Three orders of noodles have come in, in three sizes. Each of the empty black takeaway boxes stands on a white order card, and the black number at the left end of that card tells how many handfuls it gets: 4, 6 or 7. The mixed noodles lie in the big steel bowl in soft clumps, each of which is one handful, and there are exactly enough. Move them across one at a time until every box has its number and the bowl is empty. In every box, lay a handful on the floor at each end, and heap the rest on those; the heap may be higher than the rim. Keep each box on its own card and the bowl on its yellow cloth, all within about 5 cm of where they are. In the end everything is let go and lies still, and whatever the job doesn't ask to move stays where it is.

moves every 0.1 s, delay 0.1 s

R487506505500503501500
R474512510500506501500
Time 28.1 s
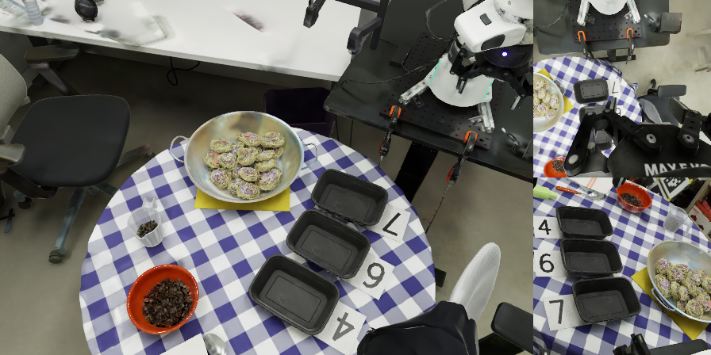C553 R598626390519597512582491444088e638525485

R471513511500506502500
R462516513499508503500
R459518514499508504500
R455519516499509504500
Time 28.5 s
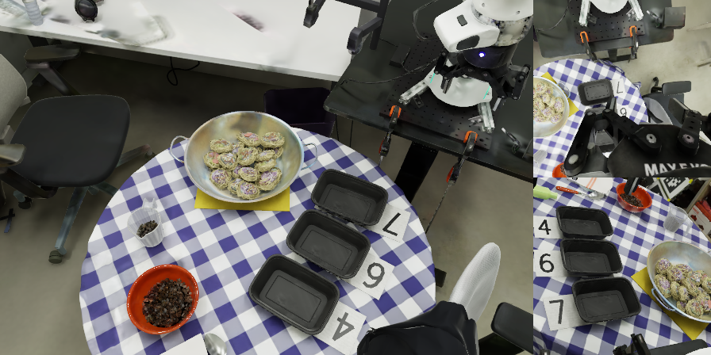C553 R590629394519598511578492438088e637525484

R465515512500506503500
R464515512500506503500
R461516512500507504500
R455519515499508504500
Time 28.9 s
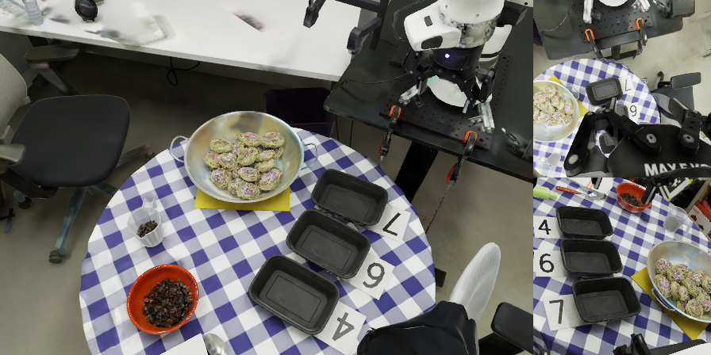C553 R581634398518598509573493432088e635525482

R465515513499506503500
R464516514500506503500
R461516514500507504500
R456518515500508505500
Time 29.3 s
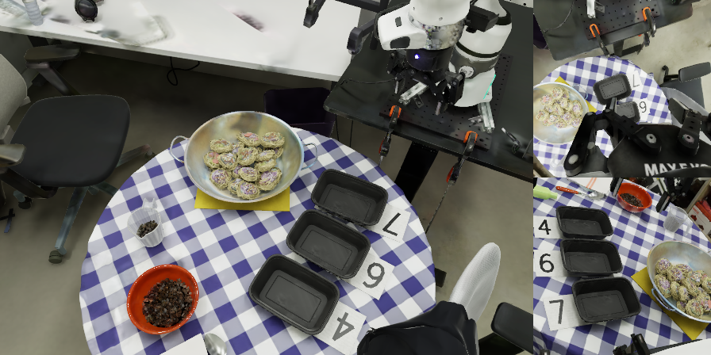C553 R572638401517598508568494427088e633524480

R464515512500506504500
R463516513500506503500
R461516513500507504500
R454517515500508504500
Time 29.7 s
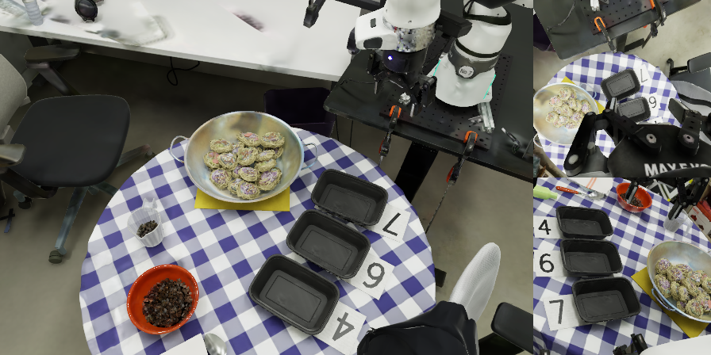C553 R562643406515599506561495421088e629524477

R462513512500506503500
R460513512500506503500
R457514512500506504500
R452516514500507504500
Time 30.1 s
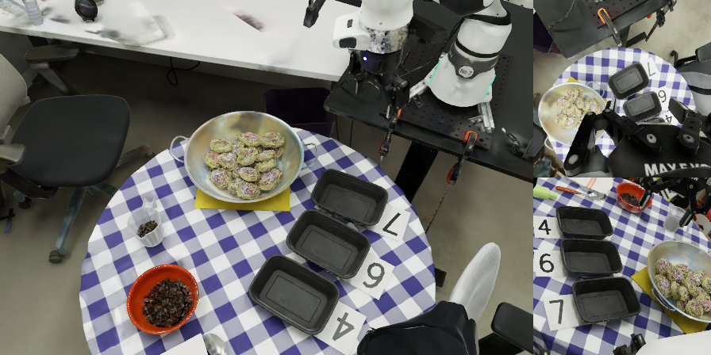C553 R552647409514599504555496416088e625525473

R461512512501505503500
R459513513501506503500
R456514513501506504500
R451516515501508504500
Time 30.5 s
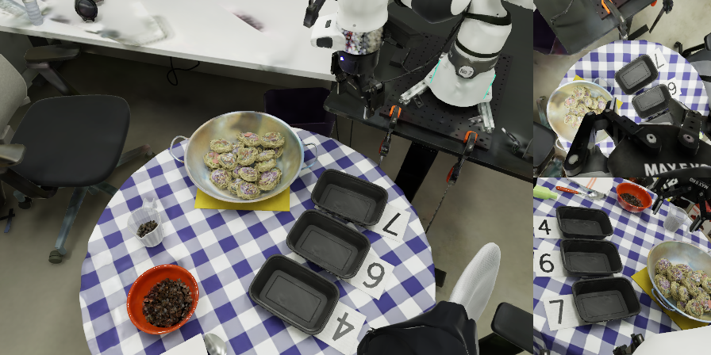C553 R542651413512599503548497413088e620525469

R460513512501506503500
R459514513501506503500
R456514512500507503500
R451516514500508503500
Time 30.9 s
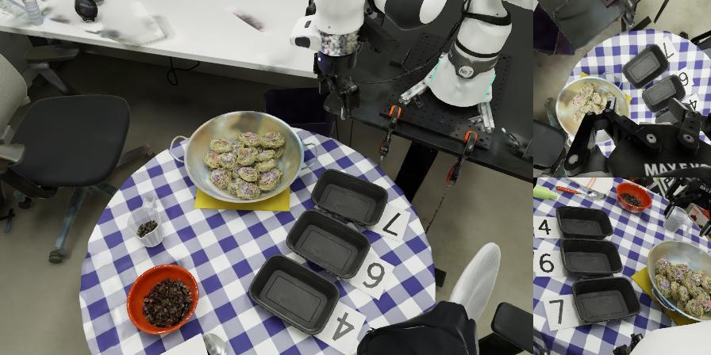C553 R532655418510599503542499409088e614527465

R461512510499506503500
R460514510499507502500
R458514510499507503500
R452516512499508503500
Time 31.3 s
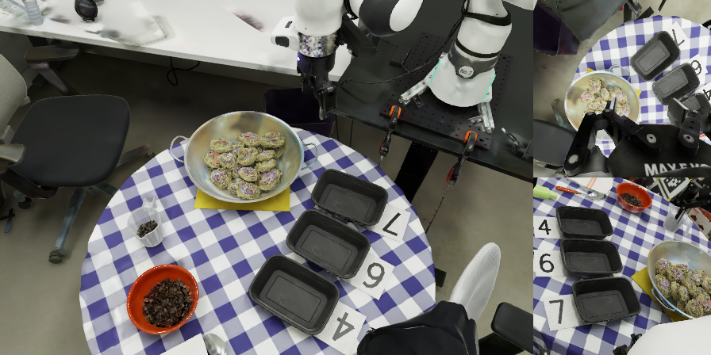C553 R522659422508600503535500406088e608529462

R461512509499506502500
R459514510499506502500
R457514510498507503500
R451516513498508503500
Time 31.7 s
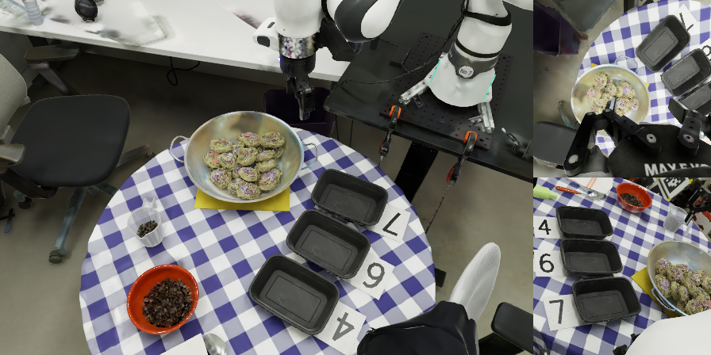C553 R512663425506600502527501404088e602532458

R461512510499506502500
R458513511499506502500
R456514511499507503500
R453514512498508503500
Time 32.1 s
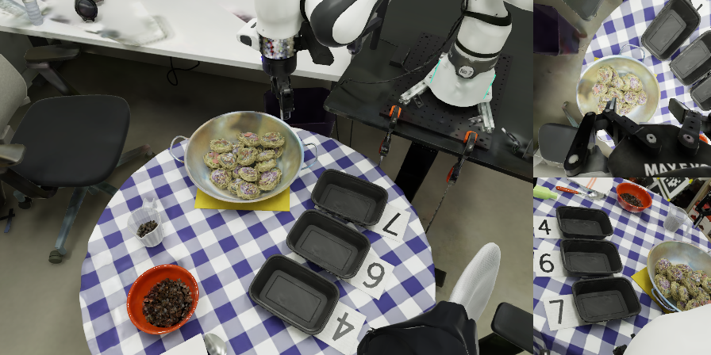C553 R503667429505600501520501402088e595536455

R460513511499506503500
R463512510499505503500
R466510507499504503500
R469508505499504502500
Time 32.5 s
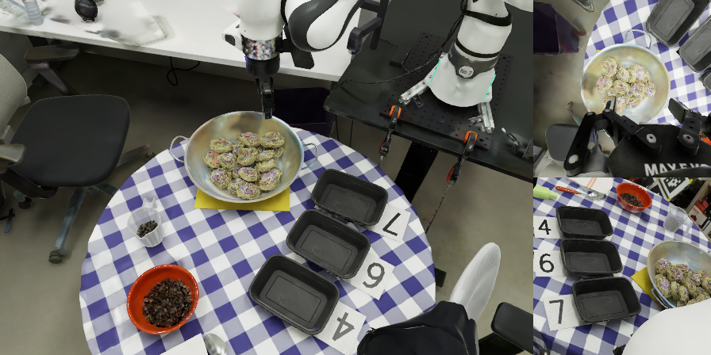C553 R495670433503600501514501401088e590539453

R471507505499504502500
R475506505499503502500
R478505504499503502500
R481504503499503502500
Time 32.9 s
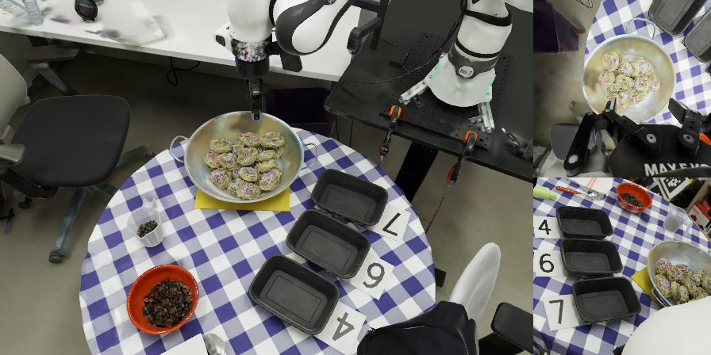C553 R488672435502600501510501401088e586542452

R482503503499502502500
R482503503499502502500
R482503503498503502500
R484502503498502502500
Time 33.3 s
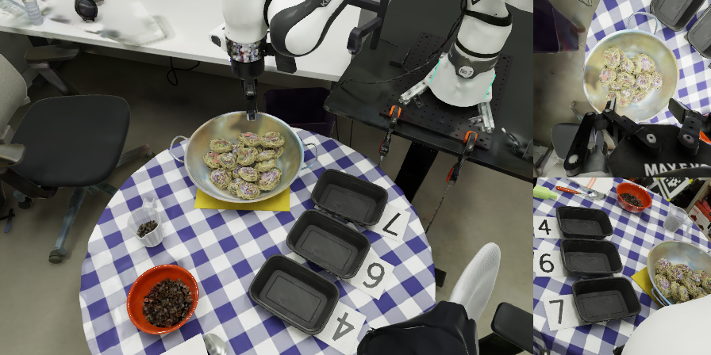C553 R486673436501600501508501400088e584544451

R487501502
R489501501
R491500499
R491500499
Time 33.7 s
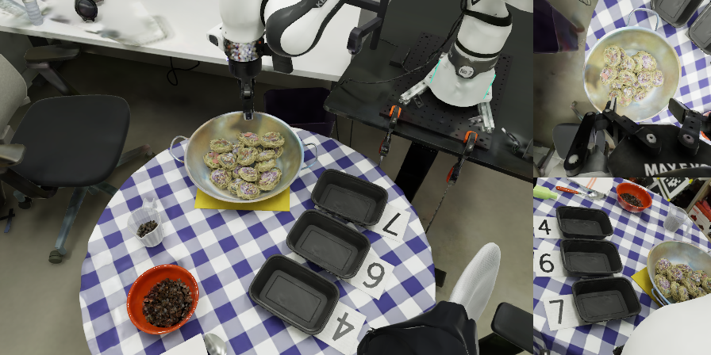C553 R485674436501600501507501400088e583544451

R491500499
R493500499
R495500500
R497501500
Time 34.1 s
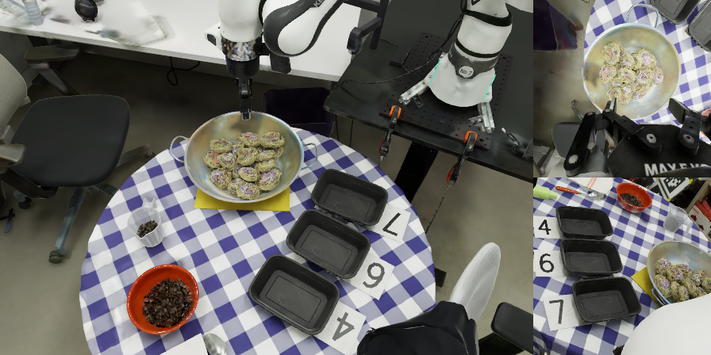C553 R483673436500600500507500400088e583545451

R499500499
hold
R501500498
hold
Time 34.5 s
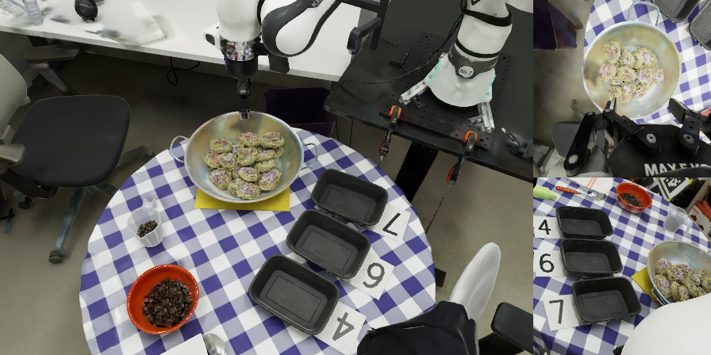C553 R482674436500600500507500400088e582545451

hold
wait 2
R494511508497506499495
R488522515494512498495
R487523517494512498495
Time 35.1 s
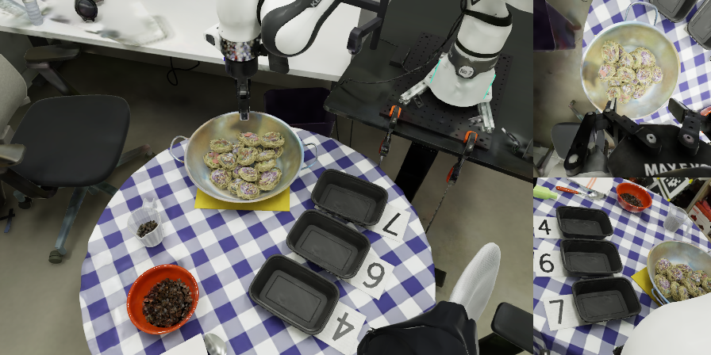C553 R482674436500600498504498400085e582546451

R482530521493514498500
R480533521492515498500
R481530517492514498500
R479532518491514498500
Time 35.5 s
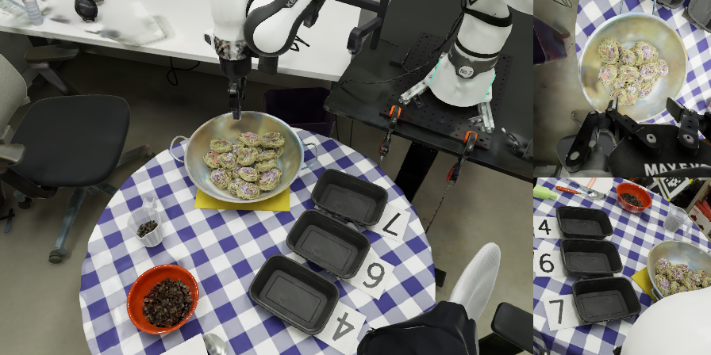C553 R478683443501599489489490401082e575551454

R477533518491516498500
R479530515492514498500
R478532517491515498500
R478531516491514498500
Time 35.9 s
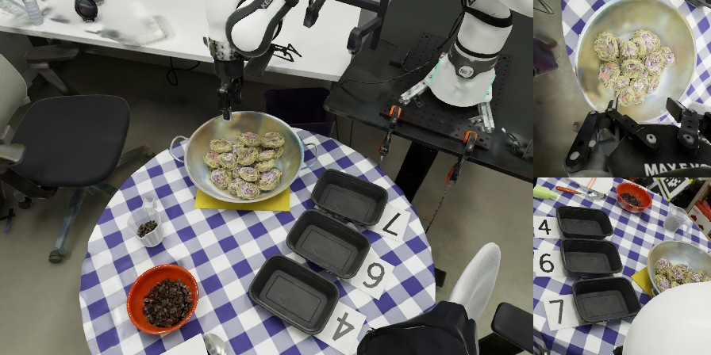C553 R473692450501598480473481406082e568558458

R479530515491514498500
R484521510494509498500
R487518506495507498500
R489514503495506498500
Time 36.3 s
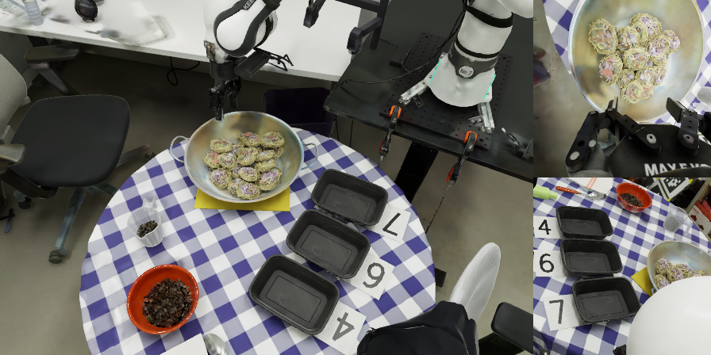C553 R468700456499596472460474412082e562565463

R490512501495506498500
R492511502496506498500
R494510502496505498500
R495509501497504498500
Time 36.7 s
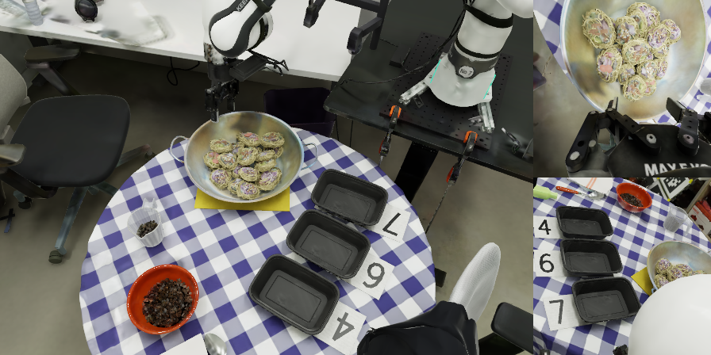C553 R465704458497595469454471416082e560569465

R496508500497504498500
R496507500497504498500
R496507500497504497500
R497505499497503498500
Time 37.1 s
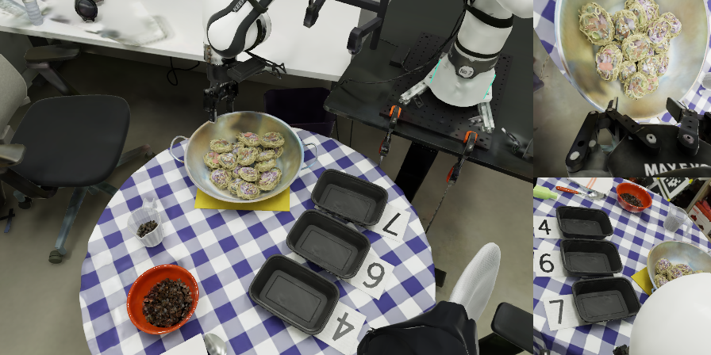C553 R464706459496594467451469419082e559572467

R498503498498502497500
R500501496498501497500
R501500495
R502499494
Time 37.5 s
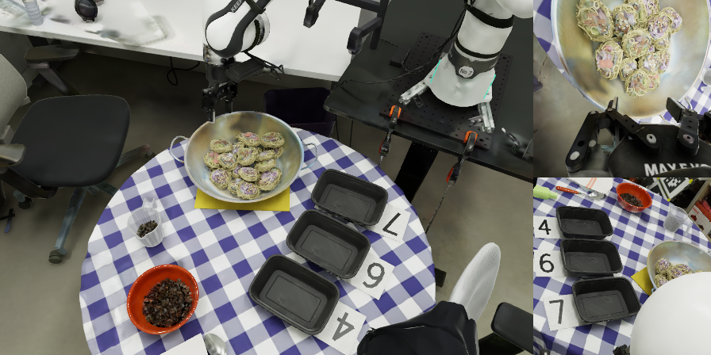C553 R462707460495594466450468420082e558573468

R503499495
R502499496
R502500498
hold
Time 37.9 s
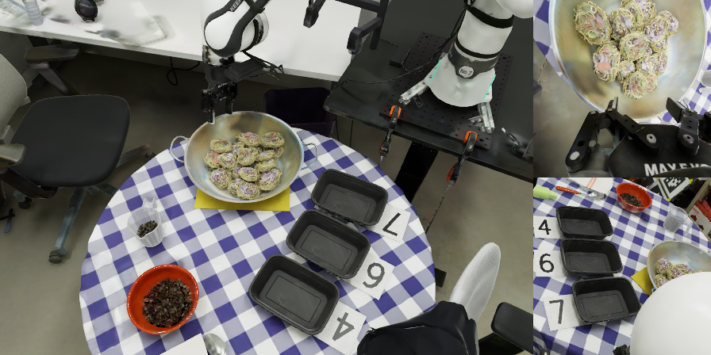C553 R463707459496593464449467421082e558573468

hold
hold
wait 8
R500513494504499500500
R499527488508499500500
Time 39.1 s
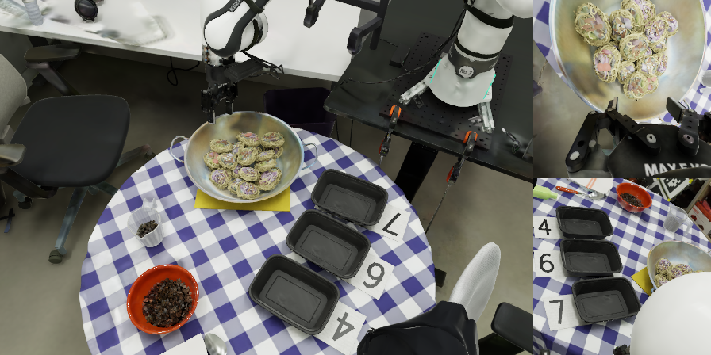C553 R463708459497593464448468421082e557575467

R498529487508500501500
R495537486509500502500
R493541488510500502500
R492539492508501502500
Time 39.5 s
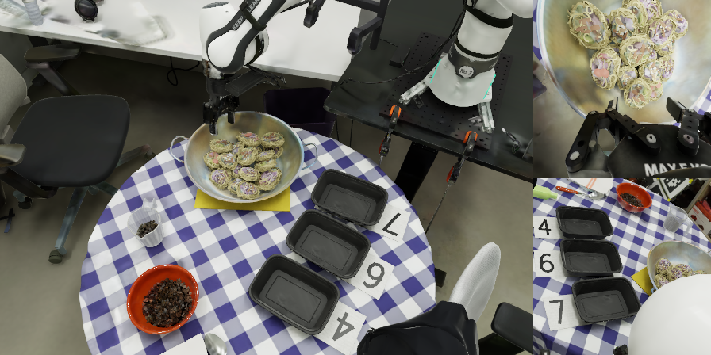C553 R465715454499595469449473418082e556578463

R491537495505501503500
R490530497503501503500
R490525500502501503500
R490519499502501504500
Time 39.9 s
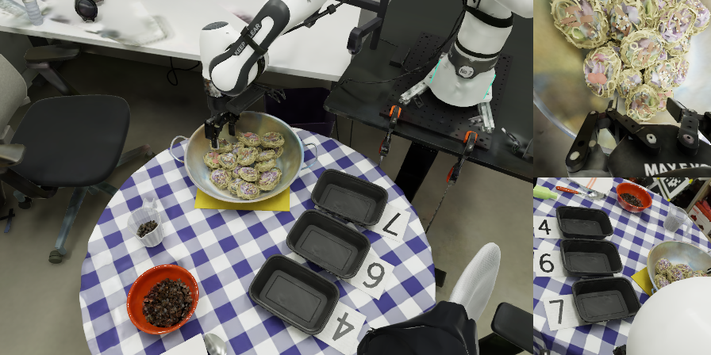C553 R465726451500597474449478417082e554586460

R490515499501501504500
R491511498501502504500
R492508498501502503500
R493506498500502503500
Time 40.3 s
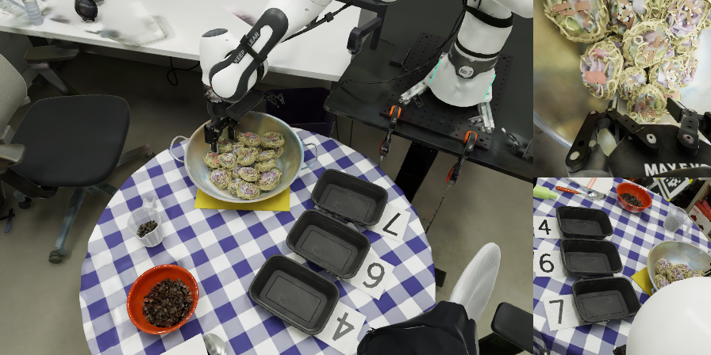C553 R464729452500597475449478417082e554590460

R493504498500501503500
R494503498500501503500
R494502498500501503500
R495502498500501503500
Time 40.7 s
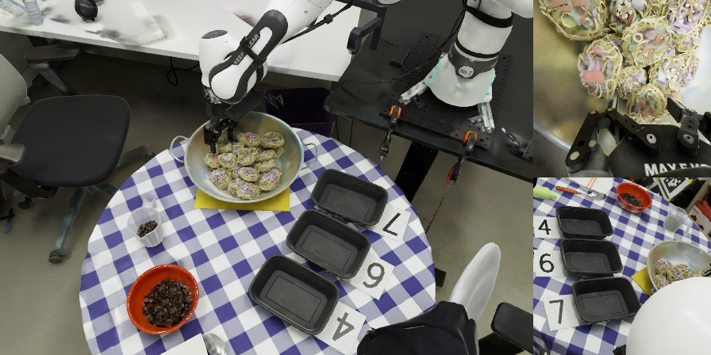C553 R463730451500597475449478417082e553591460

R496502498
R497502499500501502460
R499501500500501501460
R499500500500501500460
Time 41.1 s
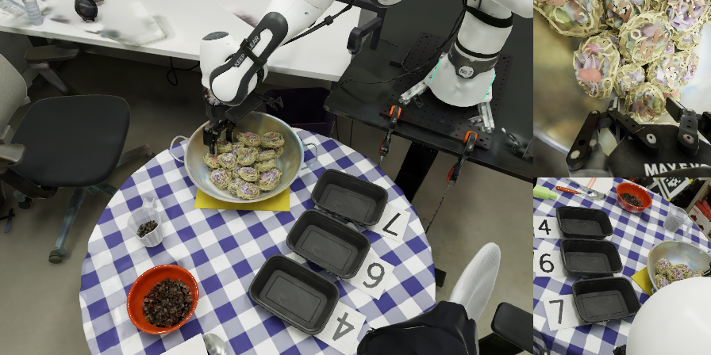C553 R462730451497597475450477417075e553591459

R501500500499501500460
R503502503500501499460
R504502503500501499460
R504503503500501499460
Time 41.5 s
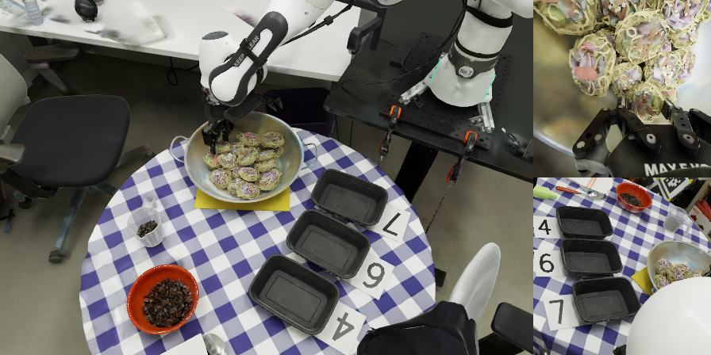C553 R461729450497597475450477417058e553591459

R504503503500501499460
R504503503500501499460
R504503503
R504503503
R504503503
R504503503
R504498505
R504494506
R505478509501500499490
R505461513502500499490
R506440514509500498490
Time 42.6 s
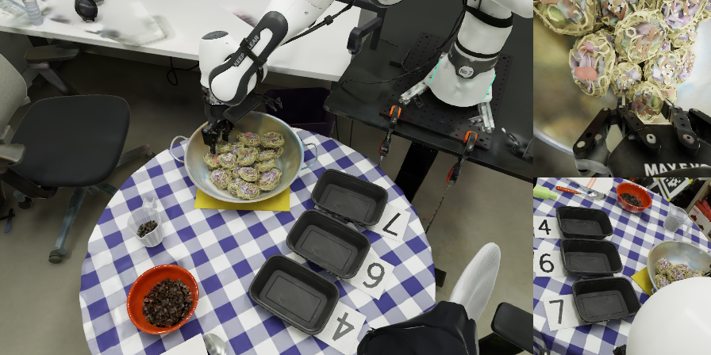C553 R460728451496597475449477417057e554588458

R509423513515500497490
R513413505520499495490
R518432498515499494490
R520433497516500494490
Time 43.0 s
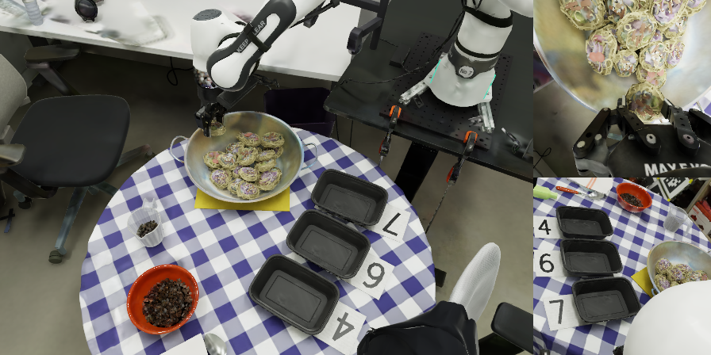C553 R457711454495599488449487415057e557580455

R521457503511501494490
R519472508508501495490
R517484509504500496490
R516490509503500496490
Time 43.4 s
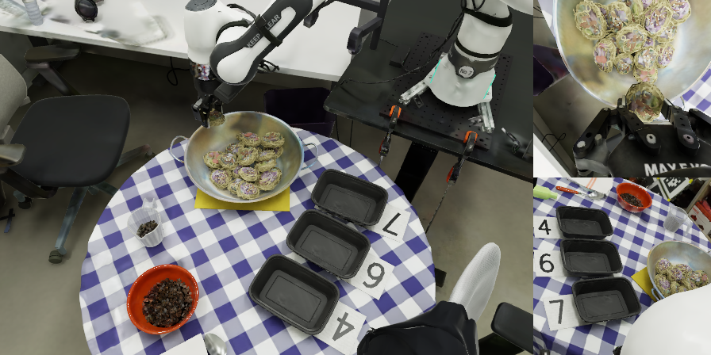C553 R459700452497600498449497414057e562573448

R514490508502500496490
R513489505502500496490
R511489502501500497490
R508490499
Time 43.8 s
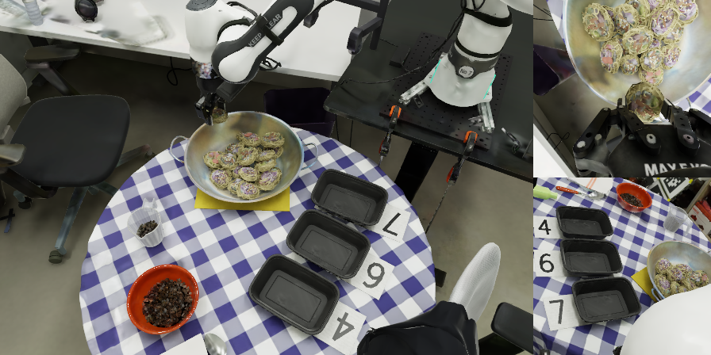C553 R461699455499600500448500414057e563572448

R505494499
R503498499
hold
R499503501
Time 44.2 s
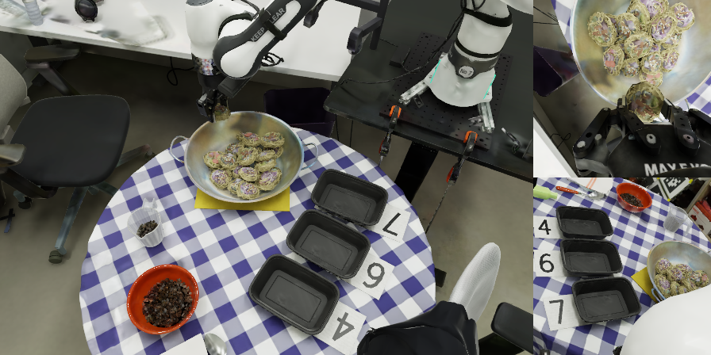C553 R463697454501600500448501414057e564569448

R498503501
R497502500
R497502500
R497502500
R497502500
R497502500
R497502500
R497502500
R497502500
R497502500
R496501500
R496501500
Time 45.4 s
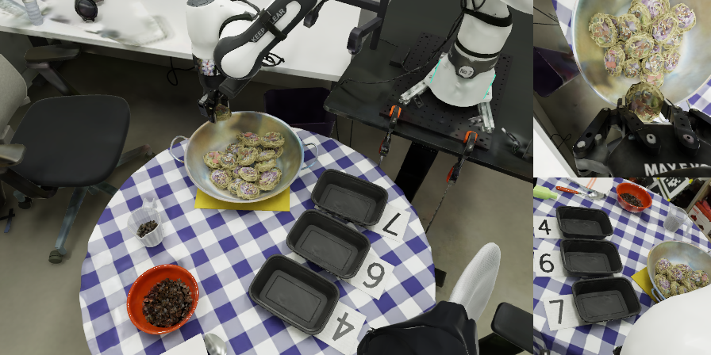C553 R463697454501600500449501414057e564570448

R497500500
R498500501
hold
hold
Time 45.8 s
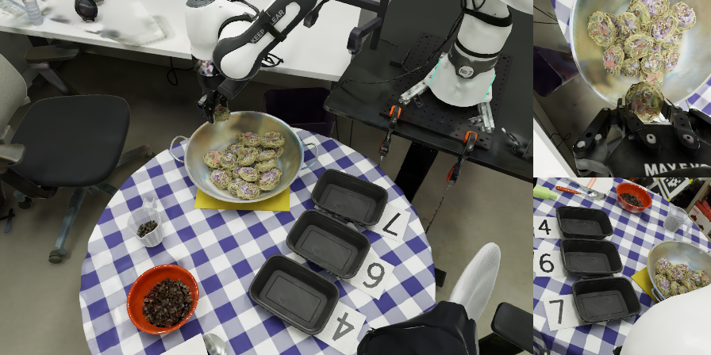C553 R463697454501600501449501414057e564570447

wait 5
R507501486
R513501472
R516501467
R521501459
R525501457501500500490
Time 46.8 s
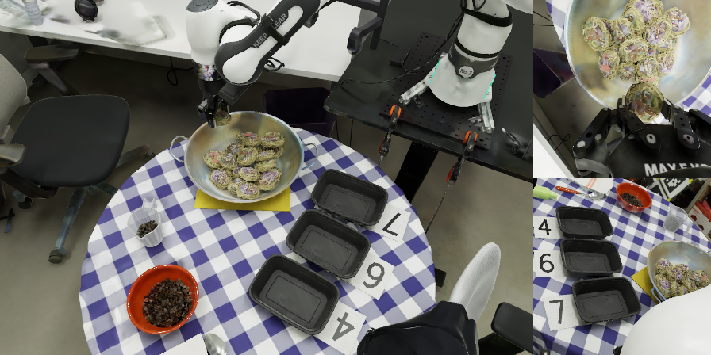C553 R464698447501600501449501414057e565570445

R528500456
R525498466
R526496467501501500490
R527494467
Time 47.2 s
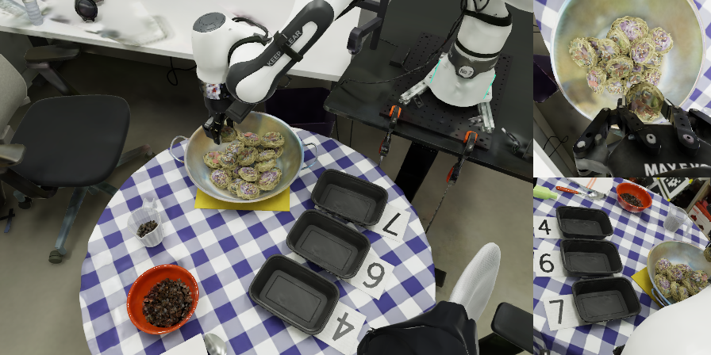C553 R469700435501600502449502414057e568570439

R530493463502501500490
R526493470
R527494468
R528494467
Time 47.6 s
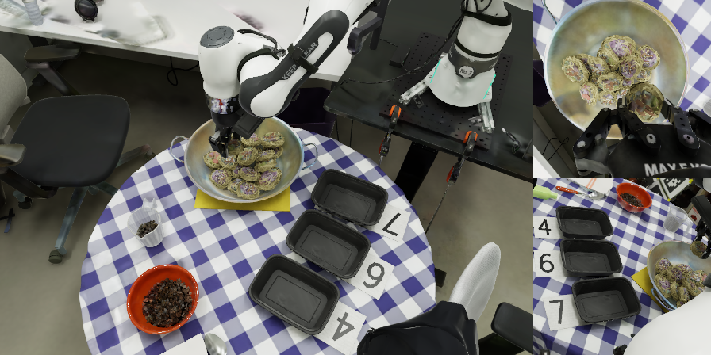C553 R474700423501600503448503415057e571569434

R529494465
R526494472
R527494470501500500490
R528494468
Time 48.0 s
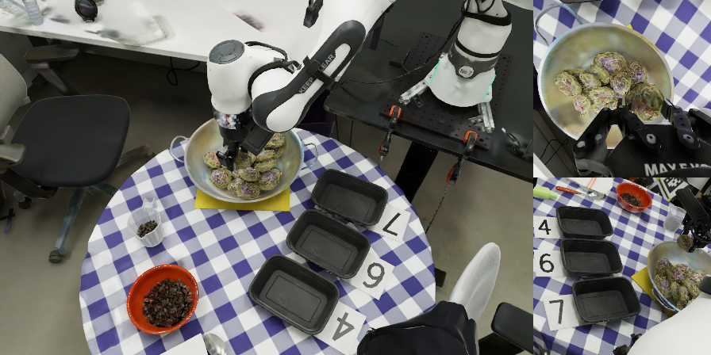C553 R480701413501600503448503415057e575568430

R529495464502500500490
R526495470
R526495469
R527496468
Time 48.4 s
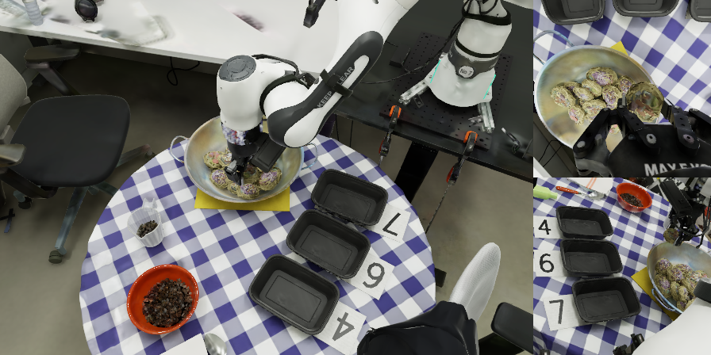C553 R485701401501600505448504415057e578568426

R528496465501501500490
R524496472
R525497470
R525498468502500499490
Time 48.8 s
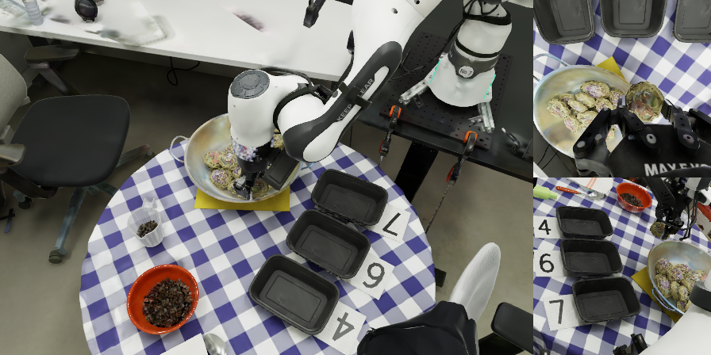C553 R491700391500600505448504415057e582568422

R526498464
R522498470
R523499467
R523501466502501498490
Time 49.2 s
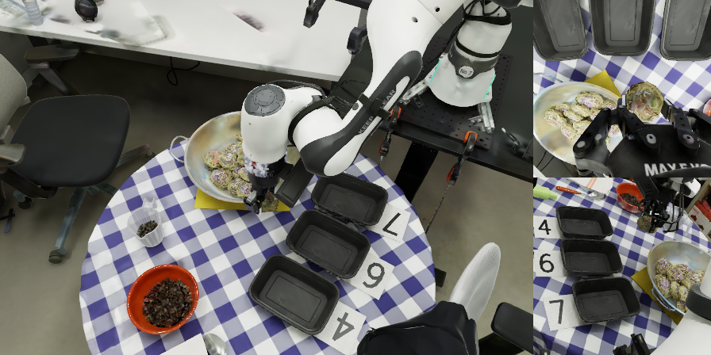C553 R496700381499600505448504415057e586568418

R524502462503501498490
R521502469503500498490
R521502467503500498490
R522502466503500498490
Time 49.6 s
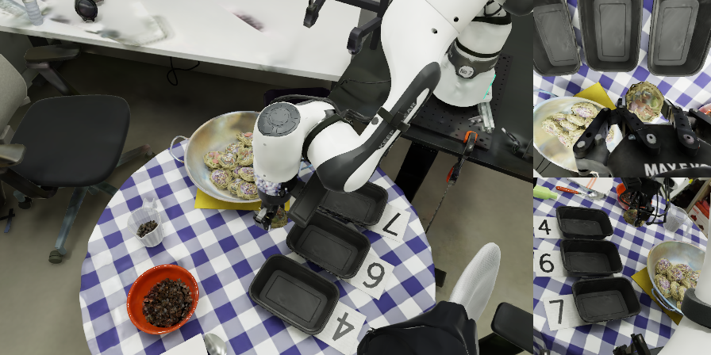C553 R502700370499600506447505415057e589570415

R523502462503500498490
R520502469502500498490
R520503467503500498490
R521504466503500498490
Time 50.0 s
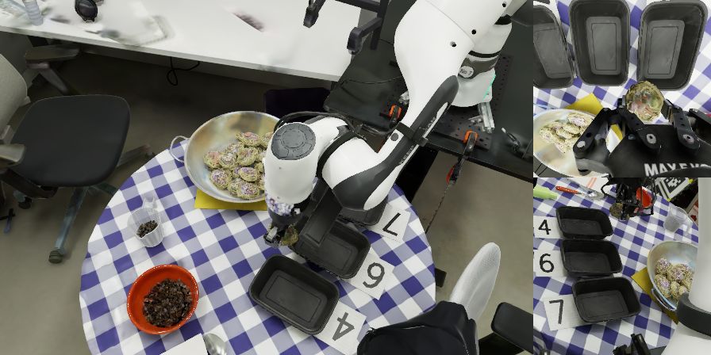C553 R506701360499600507447505415057e591572412

R523504461503501498490
R519503468503500498490
R520509468503500498490
R519514467503500498490
